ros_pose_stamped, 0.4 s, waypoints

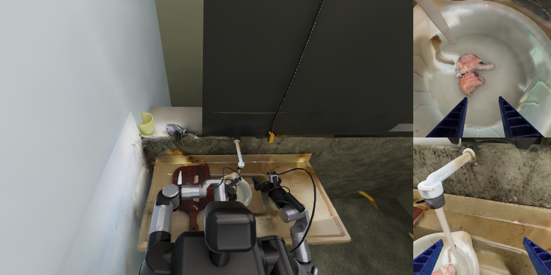R 437 -320 306, 92 26 -29, 28 -96 1, 103. L 399 -155 134, 33 -43 -84, -79 -62 0, 43. Camera -76 64 1216, 68 -4 -73, -3 -100 3
right_pose: {position: {x: 0.4370, y: -0.3199, z: 0.3064}, orientation: {x: -0.794, y: -0.116, z: -0.592, w: 0.078}}
right_gripper: {position: 0.1034}
left_pose: {position: {x: 0.3992, y: -0.1554, z: 0.1344}, orientation: {x: 0.863, y: -0.421, z: 0.252, w: 0.124}}
left_gripper: {position: 0.0431}

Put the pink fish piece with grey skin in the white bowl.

left_pose: {position: {x: 0.3788, y: -0.0578, z: 0.1889}, orientation: {x: 0.877, y: -0.422, z: 0.205, w: 0.098}}
left_gripper: {position: 0.0594}
